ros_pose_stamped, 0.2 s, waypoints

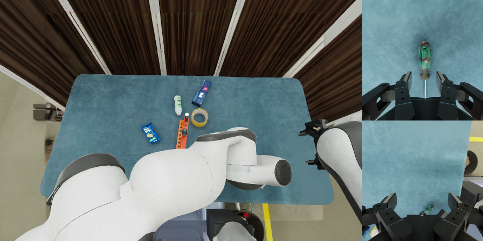R 352 -435 300, 0 0 -100, -100 -3 0, 85. L 322 -231 66, 17 20 -96, -75 66 0, 40. Camera 242 -18 848, 34 1 -94, 2 -100 0
right_pose: {position: {x: 0.3515, y: -0.4353, z: 0.2997}, orientation: {x: 0.717, y: -0.697, z: 0.001, w: 0.001}}
right_gripper: {position: 0.0849}
left_pose: {position: {x: 0.3220, y: -0.2313, z: 0.0658}, orientation: {x: -0.409, y: 0.903, z: 0.057, w: 0.120}}
left_gripper: {position: 0.0405}

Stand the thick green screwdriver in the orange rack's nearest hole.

right_pose: {position: {x: 0.3515, y: -0.4353, z: 0.2995}, orientation: {x: 0.717, y: -0.697, z: 0.000, w: 0.002}}
left_pose: {position: {x: 0.3245, y: -0.2252, z: 0.0494}, orientation: {x: -0.416, y: 0.900, z: 0.057, w: 0.119}}
left_gripper: {position: 0.0403}
